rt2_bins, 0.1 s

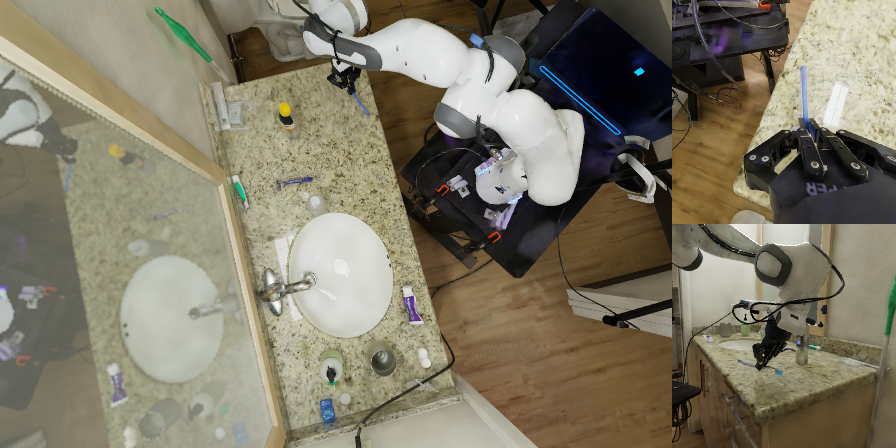R 140 -590 50, 10 49 -87, 98 -20 0, 12. Camera 587 -242 1128, -7 -7 -100, -69 73 0

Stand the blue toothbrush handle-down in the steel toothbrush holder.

0 141 141 142 117 129 142 255
